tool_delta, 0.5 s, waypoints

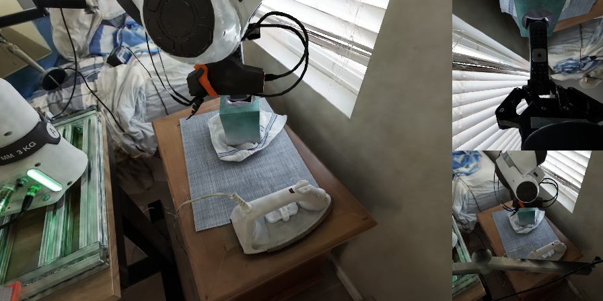R -21 223 546, 9 44 89, -100 1 10, 51. Camera 542, -10 74 67, 99 14 0

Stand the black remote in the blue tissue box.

R577500537499500500460
